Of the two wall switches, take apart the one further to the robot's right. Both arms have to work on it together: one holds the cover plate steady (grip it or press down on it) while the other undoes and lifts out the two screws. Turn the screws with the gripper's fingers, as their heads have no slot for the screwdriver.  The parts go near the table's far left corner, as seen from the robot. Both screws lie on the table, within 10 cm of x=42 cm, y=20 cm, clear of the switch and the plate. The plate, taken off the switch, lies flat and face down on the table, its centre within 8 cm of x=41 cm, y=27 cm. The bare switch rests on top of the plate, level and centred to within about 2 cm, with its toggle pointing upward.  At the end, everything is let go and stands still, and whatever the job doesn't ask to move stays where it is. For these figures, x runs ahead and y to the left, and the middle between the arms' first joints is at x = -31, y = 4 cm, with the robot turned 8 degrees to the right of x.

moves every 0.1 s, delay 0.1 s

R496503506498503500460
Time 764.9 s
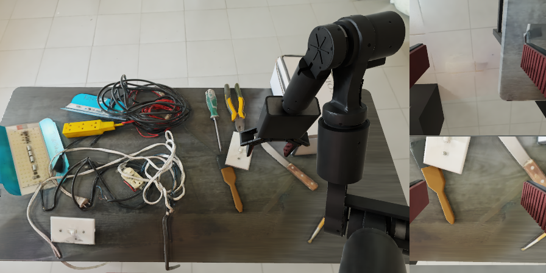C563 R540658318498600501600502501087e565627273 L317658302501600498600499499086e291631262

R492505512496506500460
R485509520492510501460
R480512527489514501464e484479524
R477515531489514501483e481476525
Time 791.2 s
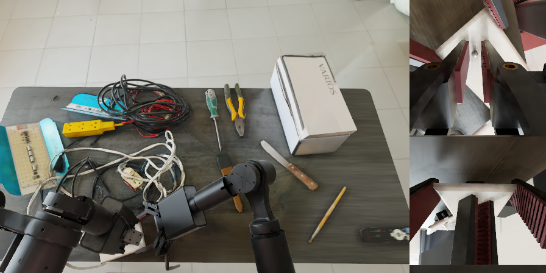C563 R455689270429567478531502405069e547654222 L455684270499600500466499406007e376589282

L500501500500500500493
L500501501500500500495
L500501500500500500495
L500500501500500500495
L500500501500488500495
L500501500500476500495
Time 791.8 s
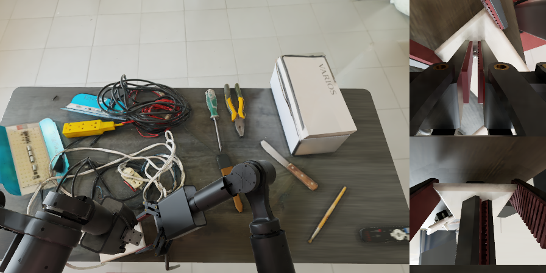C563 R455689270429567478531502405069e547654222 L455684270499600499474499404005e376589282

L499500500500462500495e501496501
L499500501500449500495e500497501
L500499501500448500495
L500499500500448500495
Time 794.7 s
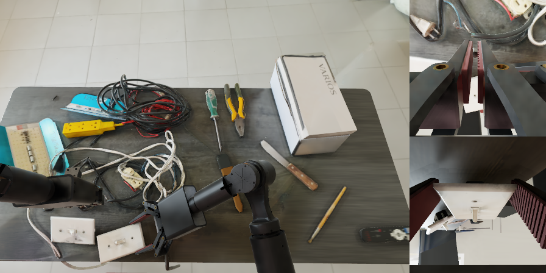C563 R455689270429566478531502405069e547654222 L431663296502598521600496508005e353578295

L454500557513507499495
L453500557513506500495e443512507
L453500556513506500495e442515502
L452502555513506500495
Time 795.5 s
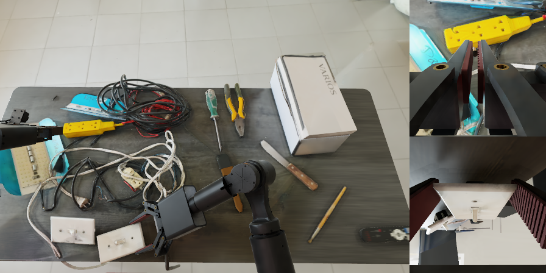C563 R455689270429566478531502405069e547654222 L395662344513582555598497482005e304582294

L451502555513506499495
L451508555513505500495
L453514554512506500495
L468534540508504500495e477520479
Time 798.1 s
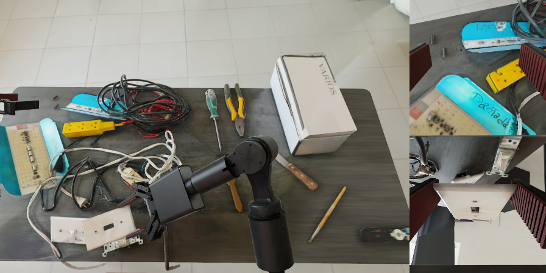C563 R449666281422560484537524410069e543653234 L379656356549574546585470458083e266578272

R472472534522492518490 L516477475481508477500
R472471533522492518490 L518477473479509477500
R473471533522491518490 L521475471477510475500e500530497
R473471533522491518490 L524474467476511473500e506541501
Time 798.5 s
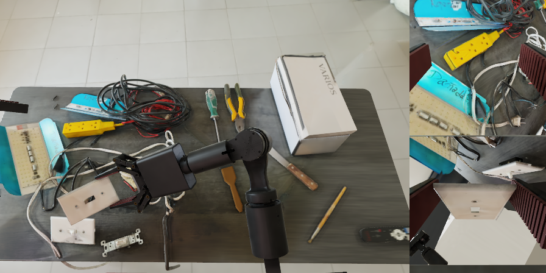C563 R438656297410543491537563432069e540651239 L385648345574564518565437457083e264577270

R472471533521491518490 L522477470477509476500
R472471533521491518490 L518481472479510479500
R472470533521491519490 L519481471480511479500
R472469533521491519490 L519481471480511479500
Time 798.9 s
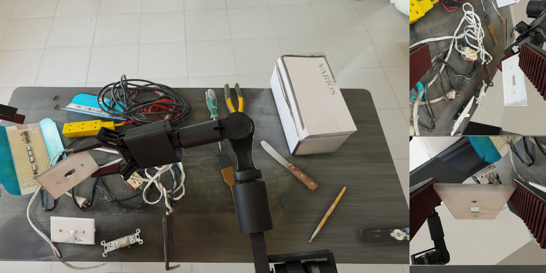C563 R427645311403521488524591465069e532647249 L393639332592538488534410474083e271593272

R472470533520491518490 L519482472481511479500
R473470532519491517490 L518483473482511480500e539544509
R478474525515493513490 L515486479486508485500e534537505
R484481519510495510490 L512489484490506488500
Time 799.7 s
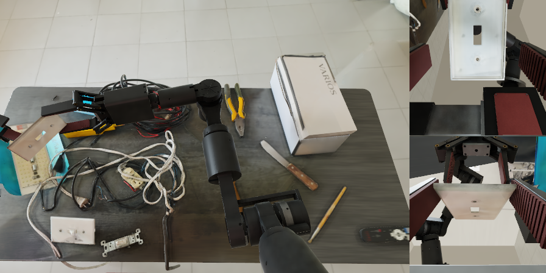C563 R413632326403499477499600500069e520633270 L402632318594500466501400500083e288612277

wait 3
L508499497
L515500495
L519500494
L522500493e509512498
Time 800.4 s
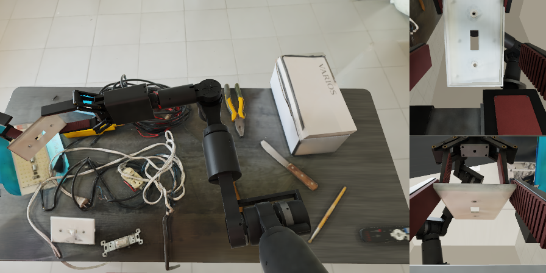C563 R414631326403499477499600500069e520633270 L406630318594500466500400499083e289613276

L520500493e510513497
L518501493
L510500496500500499460
L503500499500500500460
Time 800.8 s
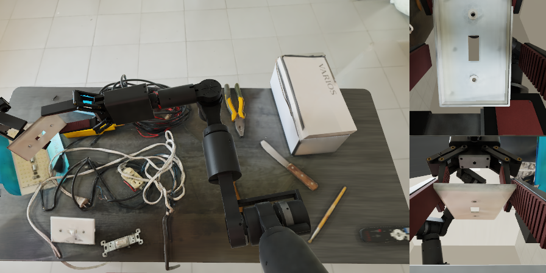C563 R414631326403499477499600500069e520633270 L413630315594500466500400499076e291616276

L500501500499500500460
L500501500500500500460
L500500500500500500460
L500500500500500500460
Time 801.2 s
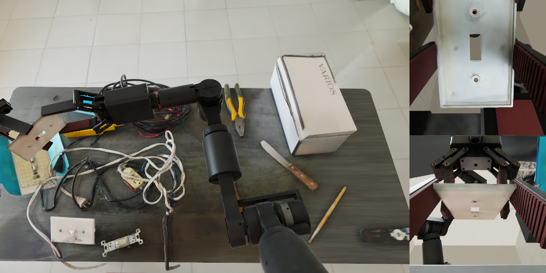C563 R414631326403498476498600499069e520633270 L413631315594500466500400499069e291616276

hold
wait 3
R500500500500500500518
R500500500500500500518
R500500500500500500517
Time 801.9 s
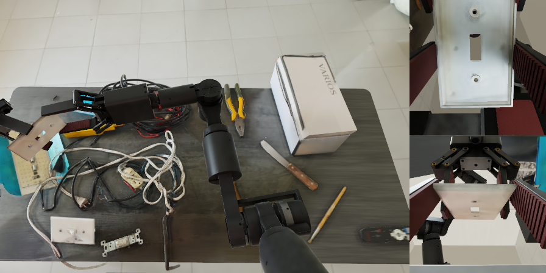C563 R414631326403498476498600500077e520633270 L413631315594500466500400499069e291616276

R500500500500500499509
hold
hold
hold
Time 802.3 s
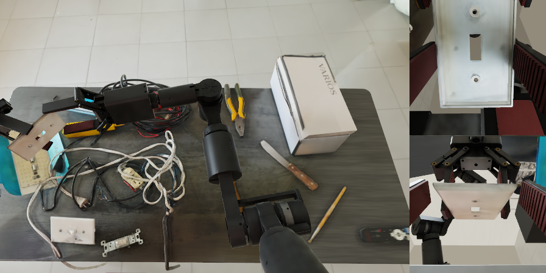C563 R414631326403499476499600500084e521633270 L413631315594500466500400499069e291616276

hold
R507500501
R513500503
R524500506 L494504506501499505490
R533500509 L488508513503498509490
R539501511 L476516525507495517490
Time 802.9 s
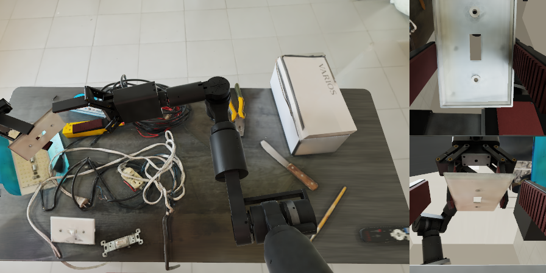C563 R422631328403499476499600500084e525633271 L411633317594506467506400498069e288612276

R542501512 L467521533508493524490
R544500512 L461523539510492527490
R544500511 L458523542511492529490
R542501511 L458523543511492529490
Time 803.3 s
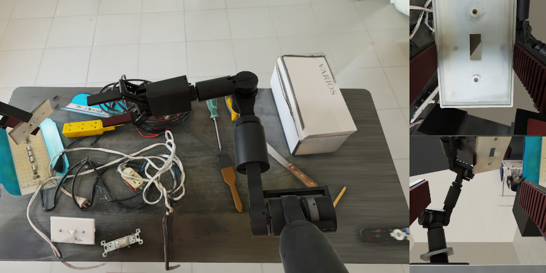C563 R440631332403499476499600500084e533631274 L396643333587545481544411490069e281598279

R540501511 L458523543512493529490e496469508
R531500509 L458522543512493530490e503474510
R523500506 L458522543511493530490
R512499503 L459522543511493529490
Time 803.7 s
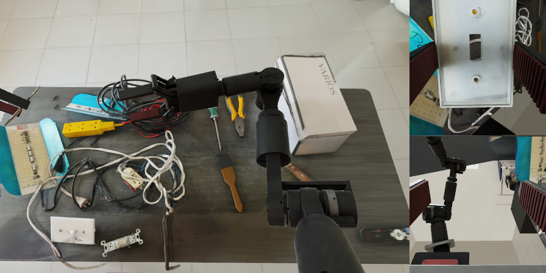C563 R454632335403500476500600500084e539628277 L378654351560580499579441486069e281586283

R504499502 L460522542511493529490
R500500501 L459523542511493529490
L459523543511493529490
L468534536508495525490
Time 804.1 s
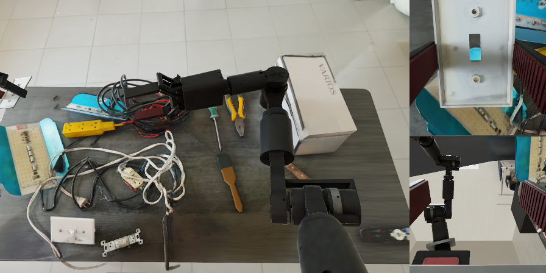C563 R455632336403499476500600500084e540627278 L359664369520596519598482491069e290580289

L475545530507496520490
L487548518504498510490e524525505
L498548508500500503490e516528500
L501538502
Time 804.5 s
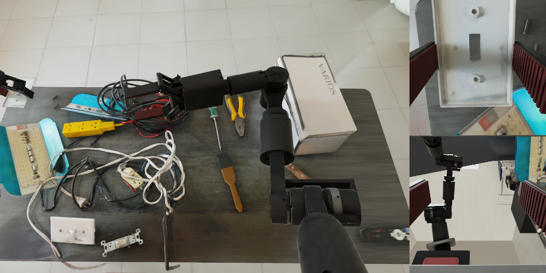C563 R455632336403499476500600500084e540627278 L353682378501597525600500495069e300585293

L501526500
L500519500
L500516500
L500509500500500500517
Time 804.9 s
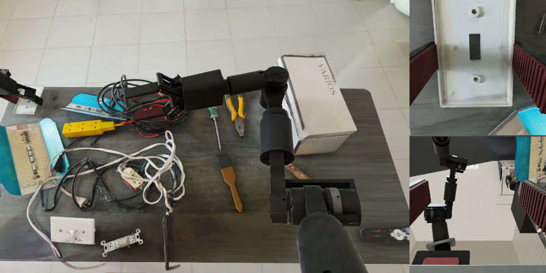C563 R455632336403499476499600500084e540627278 L353690379502597525600500495069e303590293

L500503499500501500517
L499501500500500500516
L500501500500500500509
hold
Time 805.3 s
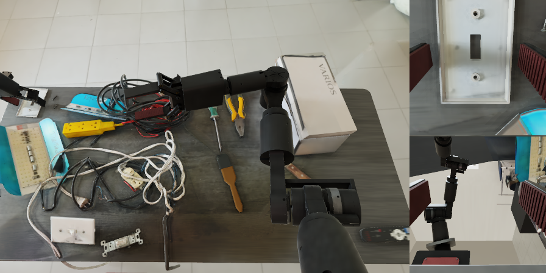C563 R455632336403499476499600500084e540627278 L353691378502597524600500494083e303590293

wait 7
L499491499
L500482497
L499466496
L500452496
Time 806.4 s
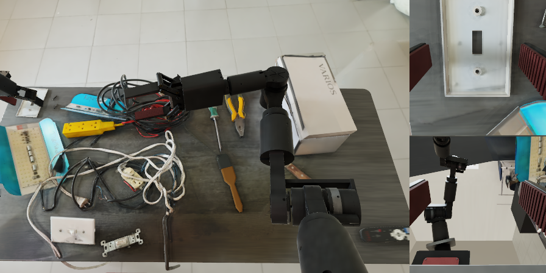C563 R455632336403499476499600500084e540627278 L353685377501597524600501494083e301587293

L506444488501502500460
L513442479501505500460
L527460466500510500460
L538478456500514500476e494503497
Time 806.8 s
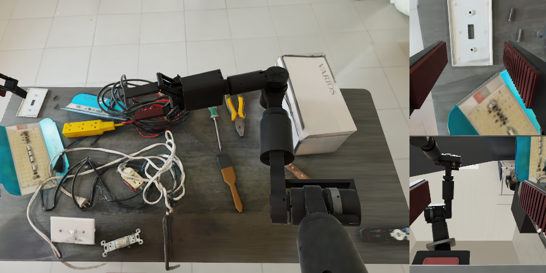C563 R455632336403499476499600500084e540627278 L357666370502597525599501489047e297581293

L542492450500516500495e498511498
L544500447500516500500
L545500448500517500500
L545500449500517500500
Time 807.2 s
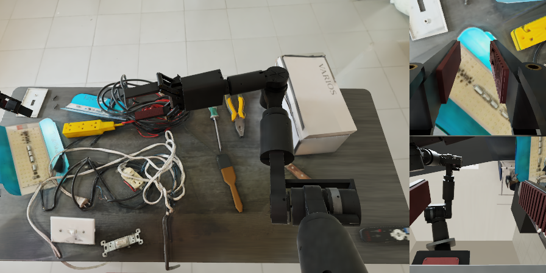C563 R455632336403499476499600500084e540627278 L377662347508597523593501464030e297582293

L544500449500516500500
L544500449500517500500
L545500448500517500500e525515505
L546500447500517500500e530517505
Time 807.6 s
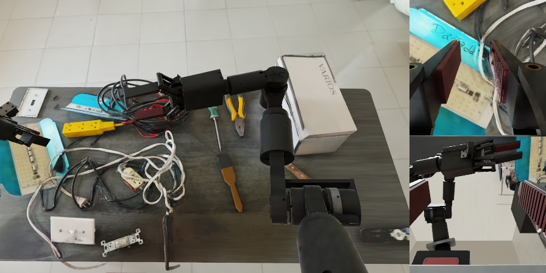C563 R455632336403499476499600500084e540627278 L395662326513597521582501443030e305585295

L547500447500517499500
L545500448500516500500
L546499448500516500500
L546499448500517500500e544512501
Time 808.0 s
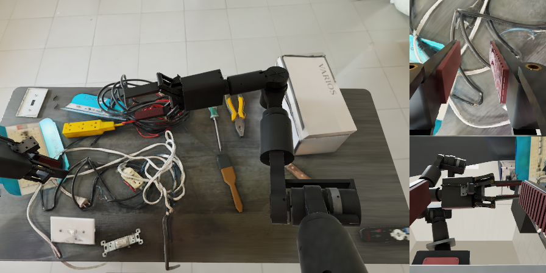C563 R455632336403499476499600500084e540627278 L414662304518597517567500425030e319590296

L545500448500517500500e546514498
L546501445499517500500
L545500447500517500500
L545500447500517500500
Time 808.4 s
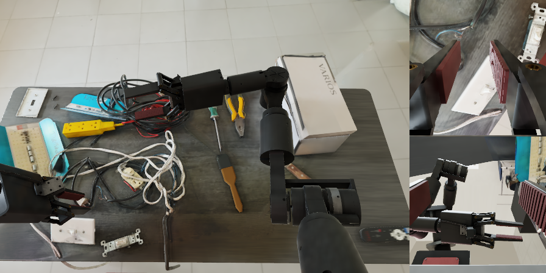C563 R455632336403499476499600500084e540627278 L433662282522597512547500411030e338594295

L538512456500514500500e540513488
L530524465500511500500e530521485
L515528479499505500500
L504527493
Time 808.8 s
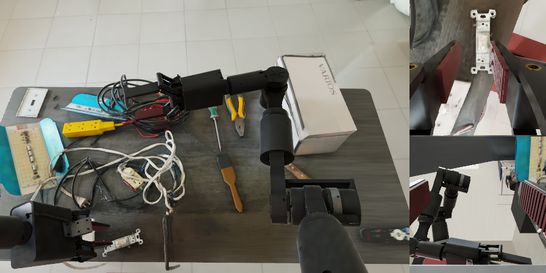C563 R455632336403499476499600500084e540627278 L446669267524597507531499405030e350597291

L500515500
L499505500
hold
hold
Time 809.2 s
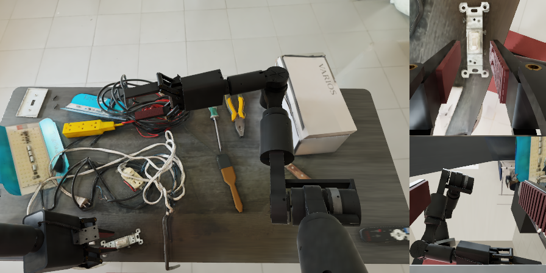C563 R455632336403499476499600500084e540627278 L445673267523597507532500405030e350601290

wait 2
L502506500500500500491
L503512501500500500491
L503516502500499500493
L502518502
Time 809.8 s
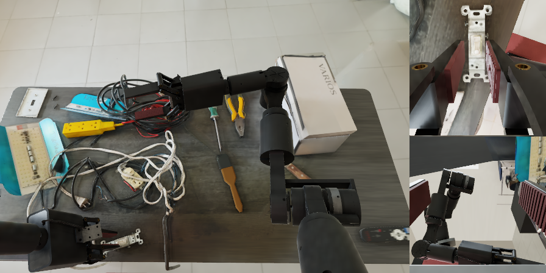C563 R455632336403499476499600500084e540627278 L446677269524597508533500405021e350602289

L503516501
L503515501
L502509500500500500479
L500503499500500500479
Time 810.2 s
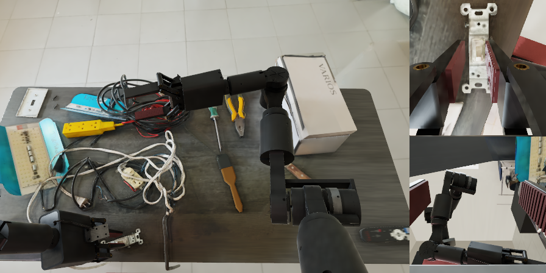C563 R455632336403499476499600500084e540627278 L447682269524597508533500406012e350604288

L500500499500500500488
L500500500500500500494
L500500500500500500494
L500500500500500500494
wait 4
L500491500
L500482500
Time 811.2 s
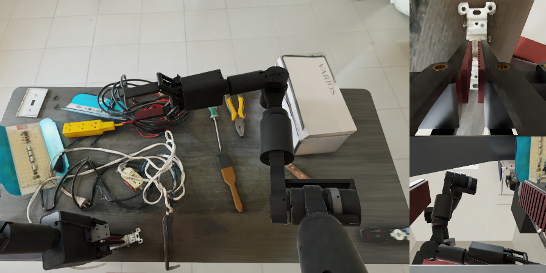C563 R455632336403499476499600500084e540627278 L447682269523597508533500406006e351603289

L499465501
L500451502
L489450515500495500495
L477453529500491500495e485486510
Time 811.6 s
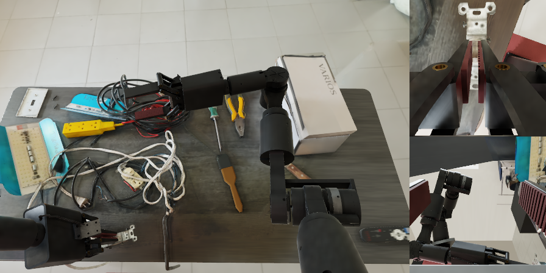C563 R455632336403499476499600500084e540627278 L445665270523597508535499406006e349598291

L466473543501488499495e468499509
L459491550500485499495
L454500553500484500495
L454500553500484500495
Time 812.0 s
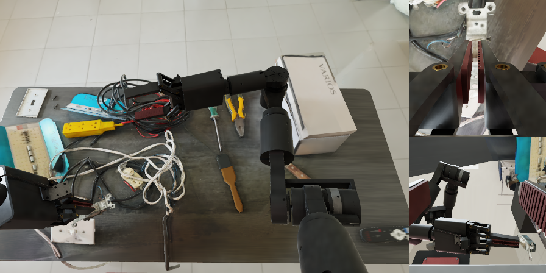C563 R455632336403499476499600500084e540627278 L429658290521597513553500415006e337596294

L454500553500484501495
L454500553500483501495e463508497
L454500553500483500495e465509495
L455501552500484500495
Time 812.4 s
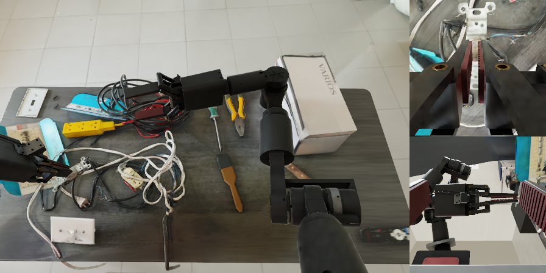C563 R455632336403499476499600500084e540627278 L411658312517597518571500430006e320597294

L454501552500484500495
L454500552500484500495
L453500553500484500495
L454500553500484500495
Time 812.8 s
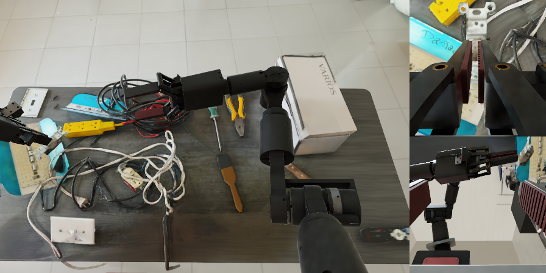C563 R455632336403499476499600500084e540627278 L392658334512597521585500448006e309596293

L454500553500483500495e486500496
L454500553500483500495e491500497
L455500551500484500495
L454500551500484500495
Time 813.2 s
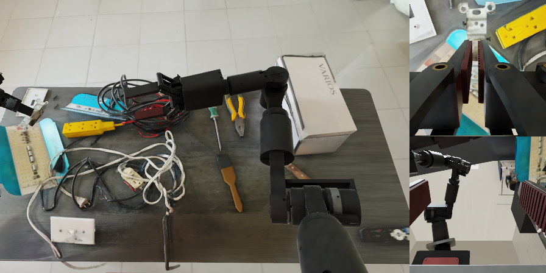C563 R455632336403499476499600500084e540627278 L373659356507597523595501470006e304595292

L455502552500484500495
L456504552500484500495
L468522537500488500495
L480538523500492500495
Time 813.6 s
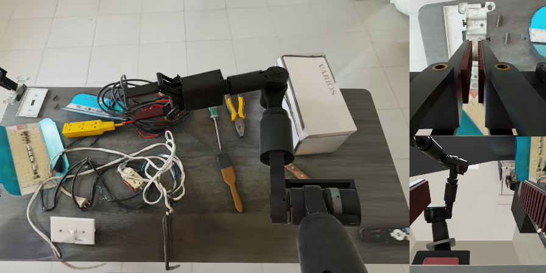C563 R455632336403499476499600500084e540627278 L355661377502597526600500492006e304593293

L491539508499497500495
L497531501
L499516499
L500505499e502507498
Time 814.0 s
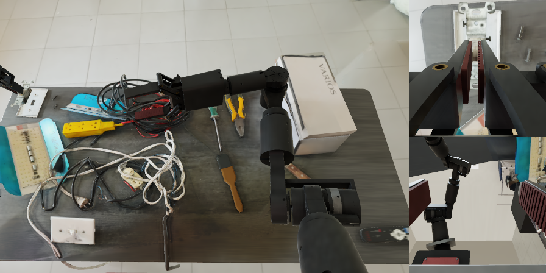C563 R455632336403499476499600500084e540627278 L353674378501597524600500494006e305596292

Le502505499
hold
hold
hold
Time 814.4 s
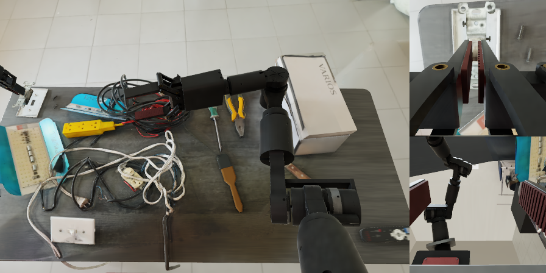C563 R455632336403499476499600500084e540627278 L354674379501597525600500493006e305598291

L500506500
L500513499
L500514498
L499513499
L499511500
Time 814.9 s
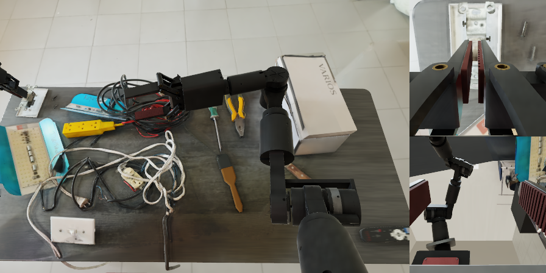C563 R455632336403499476499600500084e540627278 L353679379502597525600500493006e305600291

L500510500
L500506499500499500519
L500502499500499500519
L500501500500500500516
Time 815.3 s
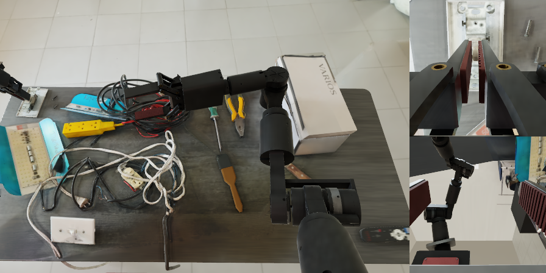C563 R455632336403499476499600500084e540627278 L353681379501597525600500494018e305601290

L500500500500500500505
hold
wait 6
L500493498
L500485496
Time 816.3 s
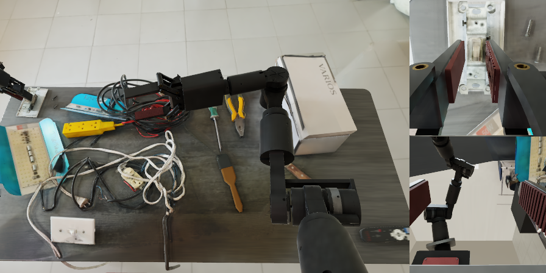C563 R455632336403499476499600500084e540627278 L353681378501597525600500494021e305600291

L499472493500500500540
L499461491500500500540
L500456490501501500540
L500455489501501500535
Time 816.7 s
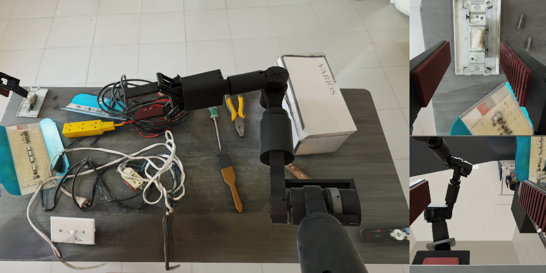C563 R455632336403499476499600500084e540627278 L353667374501597524600501493062e303597291

L499464492500500500523
L500473495500500500513
L500486498500500500505
L500496499
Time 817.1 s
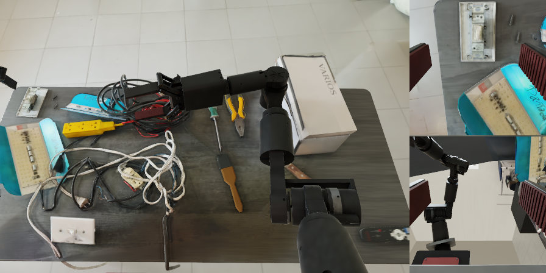C563 R455632336403499476499600500084e540627278 L353656371501597525600501493083e301592292

hold
hold
hold
hold
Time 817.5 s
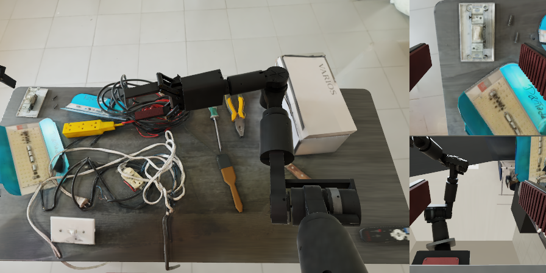C563 R455632336403499476499600500084e540627278 L353656371501597525600501493083e301592292

hold
hold
hold
hold
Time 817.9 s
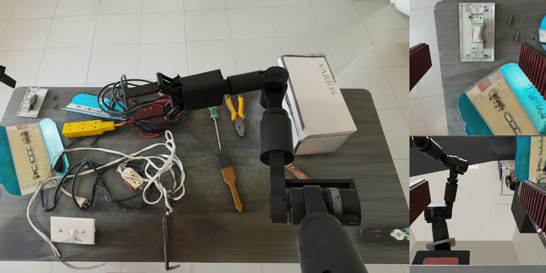C563 R455632336403499476499600500084e540627278 L353656371501597524600501493083e301592292

hold
hold
hold
hold
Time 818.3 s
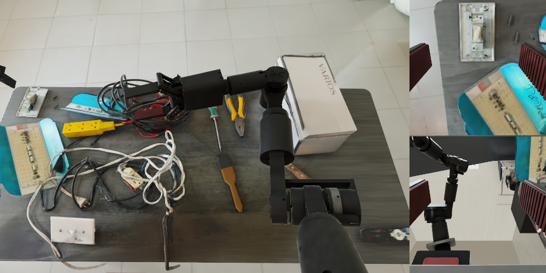C563 R455632336403499476499600500084e540627278 L353656371501597524600501493083e301592292

done
